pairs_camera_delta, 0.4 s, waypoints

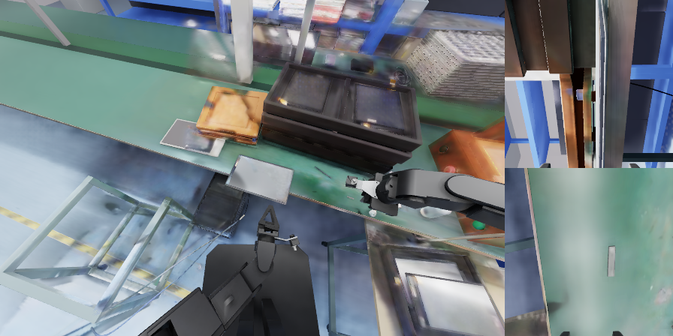R 357 96 509, 3 31 95, 36 -89 28, 18. L 63 150 574, 17 -86 48, -1 49 87, 33. Base. Camera 581, 0 -50 -87

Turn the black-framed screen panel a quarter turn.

R: position x=+0 y=+0 z=+0 rotation rx=-0.2 ry=+0.0 rz=+0.2 grip=+1 | L: position x=-7 y=+15 z=-16 rotation rx=-0.7 ry=+0.5 rz=-0.5 grip=+2 | base forward=+0 left=+0 turn_left=+0.0
